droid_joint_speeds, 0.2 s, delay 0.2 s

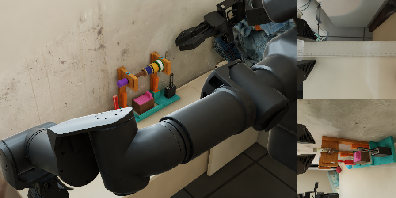R joints -81 -66 94 -101 116 -2 -31, 506 -81 236, 27 90 -34, -96 25 -10, 22. L joints -18 98 -40 -90 91 61 -7, 282 581 15, 0 0 -100, 0 -100 0, 41. Camera -318 775 904, 60 -51 -61, -65 -76 0

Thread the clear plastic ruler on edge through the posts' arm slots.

[0.00, 0.00, 0.00, 0.00, 0.00, 0.00, 0.00, 0.79, 0.01, -0.02, -0.01, 0.01, -0.01, -0.01, 0.00, 0.63]
